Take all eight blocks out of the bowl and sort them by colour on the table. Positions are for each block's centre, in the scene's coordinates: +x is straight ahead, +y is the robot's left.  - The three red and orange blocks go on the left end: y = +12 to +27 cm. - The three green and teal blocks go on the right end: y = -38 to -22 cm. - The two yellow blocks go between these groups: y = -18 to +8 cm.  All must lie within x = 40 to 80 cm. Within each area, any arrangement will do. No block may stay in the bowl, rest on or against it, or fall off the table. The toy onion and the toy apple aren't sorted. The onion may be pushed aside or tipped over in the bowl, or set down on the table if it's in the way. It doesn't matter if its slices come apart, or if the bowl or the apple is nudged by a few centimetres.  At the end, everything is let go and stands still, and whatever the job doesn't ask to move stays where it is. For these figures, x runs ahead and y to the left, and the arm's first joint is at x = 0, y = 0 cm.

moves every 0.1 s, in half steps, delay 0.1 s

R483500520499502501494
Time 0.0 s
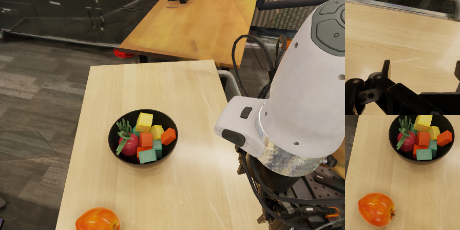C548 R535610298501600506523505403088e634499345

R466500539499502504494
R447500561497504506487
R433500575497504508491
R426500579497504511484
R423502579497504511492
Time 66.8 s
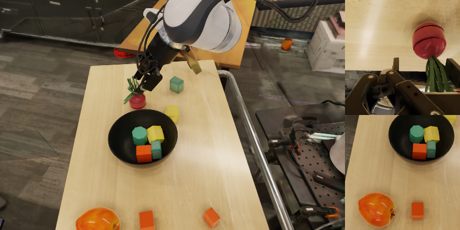C548 R473619385444582491515499401067e601509361

R571436455502522476500
R558462437502530470500
R543488427503536466500
R529500421504542459500
R513506417507546456500
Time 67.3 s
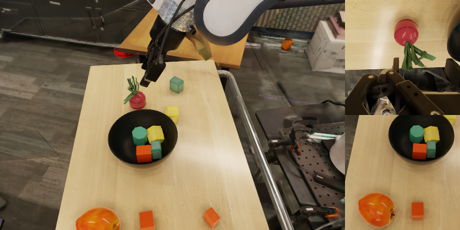C548 R480607376456590499502500400067e612503356

R499508422509548458500
R485514431510550459500
R476522436512550458500
R472528443512546460500
R472528452513540465500
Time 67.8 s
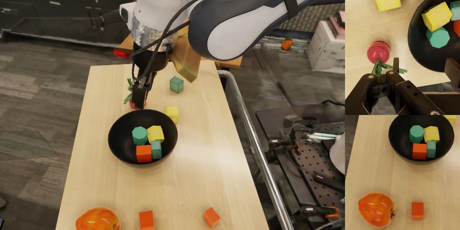C548 R480608358482598509478505403067e606505353

R472526463513536470500
R480518483513526479500
R483516491514522483500
R492514497513520485500
R496512499513520487500
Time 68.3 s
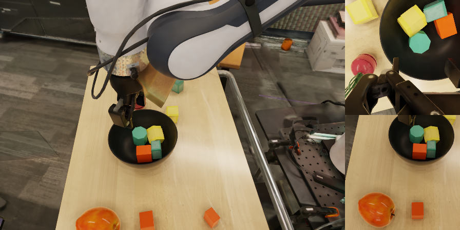C548 R476612349498599512465511407067e593512350

R496510499513518487500
R497508500513516487500
R499506501513514490500
R499506501513514490500
R501506501513514490500
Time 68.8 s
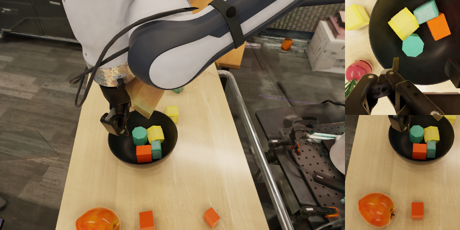C548 R475615345504599513461513409067e588516349

R503502506513512493500
R503498509513510493500
R506496514513510496500
R507494516513510496500
R508494517513508496500
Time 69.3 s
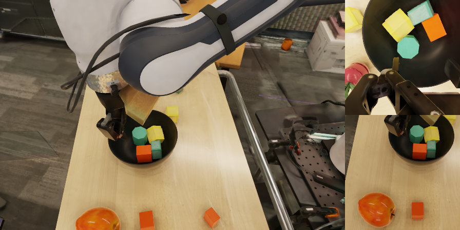C548 R474616344507599513459515410067e585518348

R508494517513508496500
R506494514511506497500
R503496509507504499500
R501498507
R501500504
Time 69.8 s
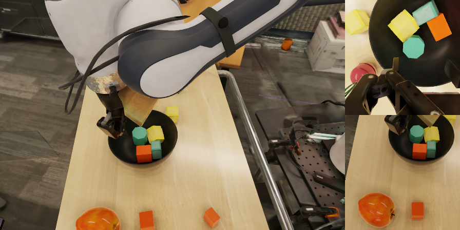C548 R475615345509598518456520412067e585518348

hold
hold
hold
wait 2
R501522504499500501494
R504546510499502501494
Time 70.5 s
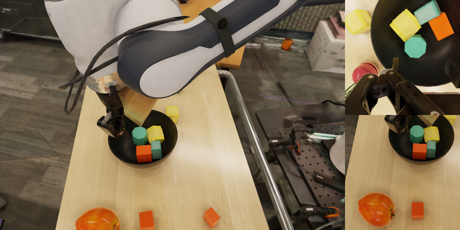C548 R475616346509598518456521413066e585519348

R506558511
R506562511
R506552509
R504538507
R504522504
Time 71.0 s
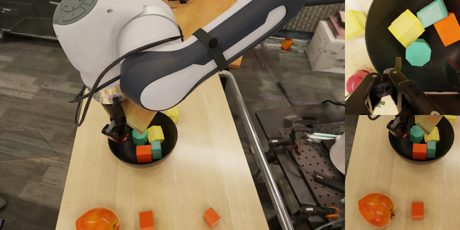C548 R476624348511598518456521413060e582521348

R503510503
R503506503
R503504503
R503506503
R503506503
R506514506
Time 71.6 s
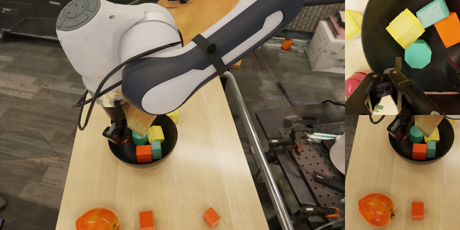C548 R476626348510598518455521413060e582521348

R507518507
R510520507
R508522506
R507522504
R504522504
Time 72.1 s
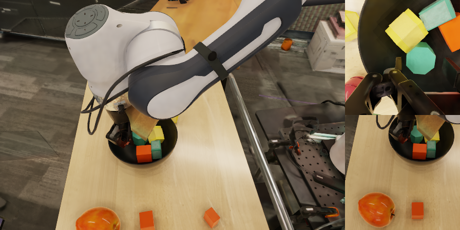C548 R476630349509598518455520413060e582521348

R503518506
R501518504
R499514504500500500460
R497512503500500500460
R496508501500500500460
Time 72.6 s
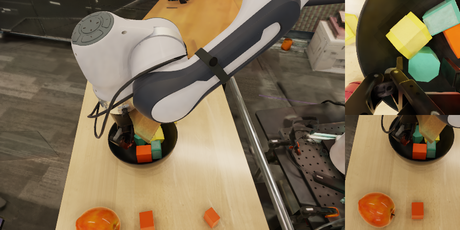C548 R477633349509598518455520413053e582521349

R496506501500500500460
R496504501500500500462
R496504501500500500463
R496484499500500500463
R496466496
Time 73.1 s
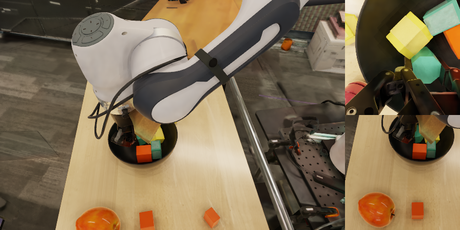C548 R477633349509598518455520413037e582521349

R493428490
R490394484
R492372497497502497490
R494366508494502497490
R494386531492504497490
R495410549489502497490
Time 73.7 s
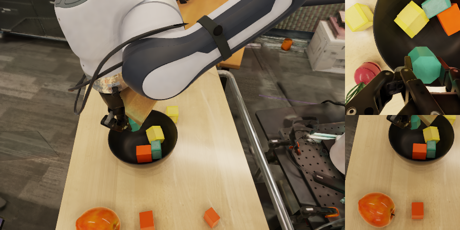C548 R474617351507598519453520414037e585519349

R497434559487502496490
R497452557486500494490
R497462545487500493490
R498472521489498494490
R497476511489496494490
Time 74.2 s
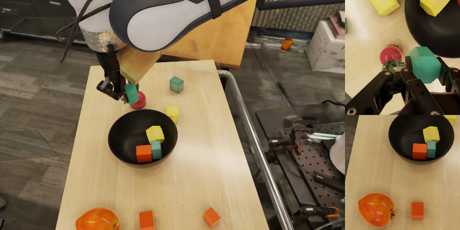C548 R473607364507598516449517415037e586517353

R497480506490496496490
R496482507490496496490
R497484508490496496490
R496484507489496494490
R497484506489496494490
